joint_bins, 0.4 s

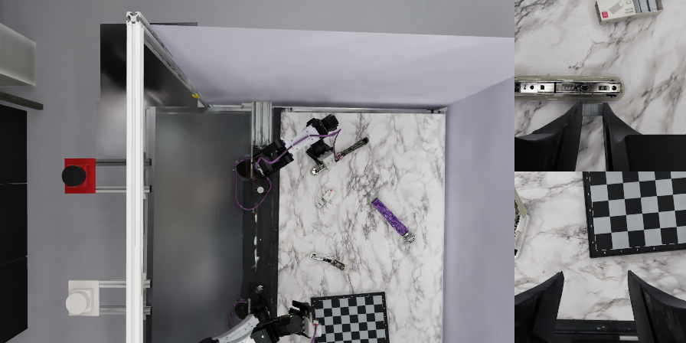R joints 26 34 43 -49 20 16, 195 -262 192, 79 1 -62, 2 -100 1, 67. L joints 33 93 52 -57 54 88, 253 336 75, 36 -72 -60, -81 -55 17, 21. Camera 52 286 1995, -3 0 -100, 100 1 -3

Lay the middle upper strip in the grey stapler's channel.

128 128 128 128 128 128 205 128 127 127 129 128 127 46
